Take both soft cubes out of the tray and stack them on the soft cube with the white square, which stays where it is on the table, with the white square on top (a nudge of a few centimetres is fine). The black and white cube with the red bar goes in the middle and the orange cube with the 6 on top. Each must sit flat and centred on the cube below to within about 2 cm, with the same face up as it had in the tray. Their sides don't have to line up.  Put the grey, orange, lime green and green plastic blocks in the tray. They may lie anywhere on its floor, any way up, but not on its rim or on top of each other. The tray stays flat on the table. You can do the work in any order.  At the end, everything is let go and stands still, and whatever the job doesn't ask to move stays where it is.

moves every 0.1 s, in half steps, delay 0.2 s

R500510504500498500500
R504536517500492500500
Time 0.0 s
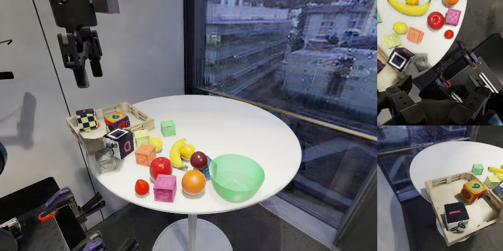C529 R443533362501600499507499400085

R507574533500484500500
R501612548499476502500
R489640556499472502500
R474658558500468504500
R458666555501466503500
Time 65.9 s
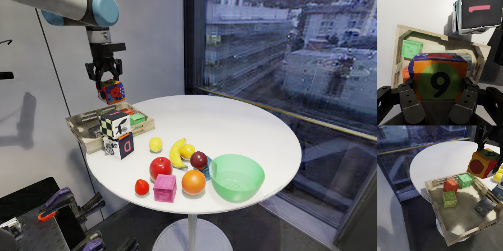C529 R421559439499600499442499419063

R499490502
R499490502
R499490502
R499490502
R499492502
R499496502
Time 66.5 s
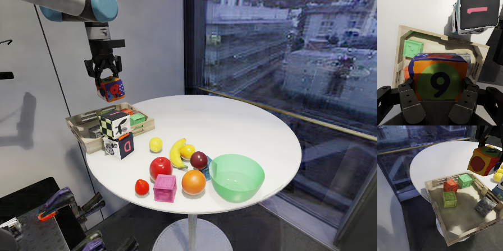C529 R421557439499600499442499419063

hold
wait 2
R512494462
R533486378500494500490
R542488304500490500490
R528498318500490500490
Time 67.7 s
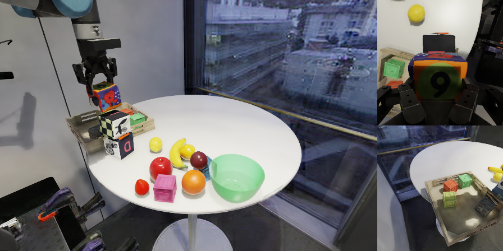C529 R426554409500600500446500416062

R501504498
R501504498
R500504500
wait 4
R507502494
R515502489
R521502484
R521500484
R521500484
R521500484
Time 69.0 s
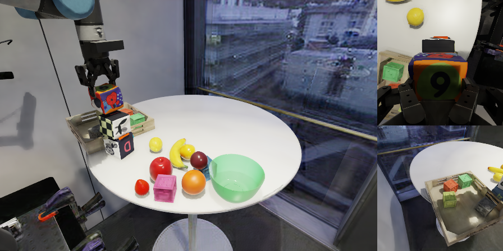C529 R429555407500600500446499416062

R520504486
R518508486
R512512492
R506516496
R500512500
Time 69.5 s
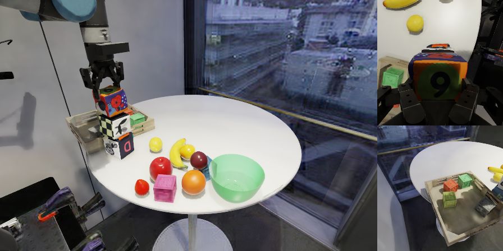C529 R433556404500600500446499416063

R500508500
R500504500500500500522
R500502500500500500522
R500502500500500500522
R500500500500500500517
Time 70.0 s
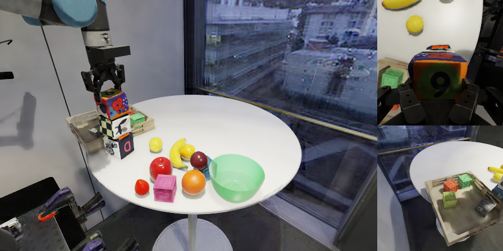C529 R434558404500600500446500416066

R500492500500500500505
R498482499
R500474500
R500472500
R502470501
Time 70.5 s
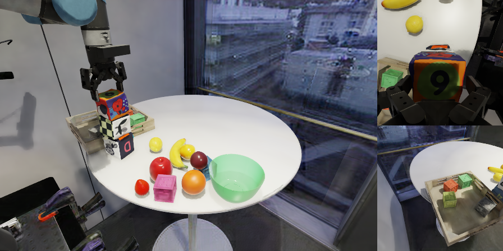C529 R434557404499600499446499416085

R502470501
R502468501
R502468501
R502476501
R501486503
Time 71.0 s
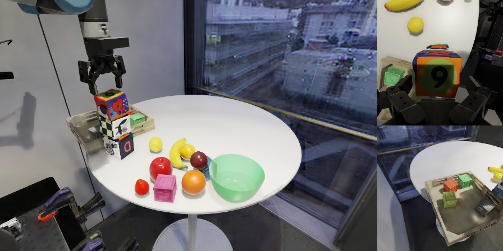C529 R434552404499600499446499416085

R501492503
R502494501
R502494501
R502494501
R499496502
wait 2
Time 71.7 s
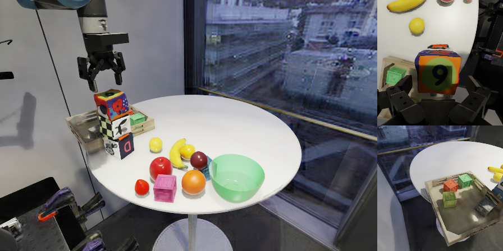C529 R434550404500600500446499416085

R484464515
R447402538
R429376546
R451420528
R484478509
R499504502
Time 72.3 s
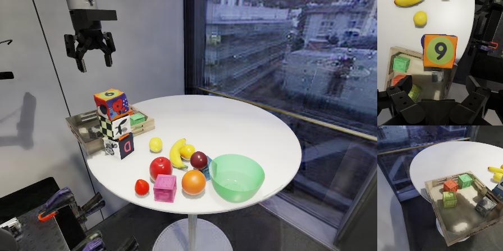C529 R425534409500600500446500416085

R499504502
R499504502
hold
hold
hold
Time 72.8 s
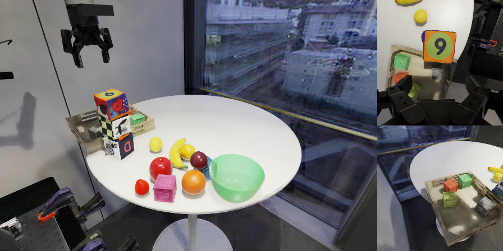C529 R424533410500600500446500416085

hold
hold
hold
hold
hold
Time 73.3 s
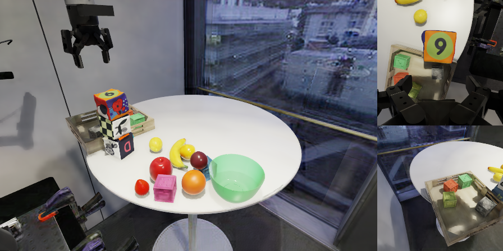C529 R424533410500600500446500416085

hold
hold
hold
hold
hold
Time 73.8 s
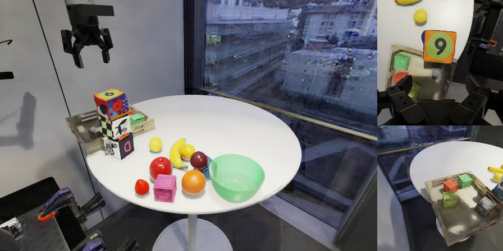C529 R424533410500600500446500416085

done
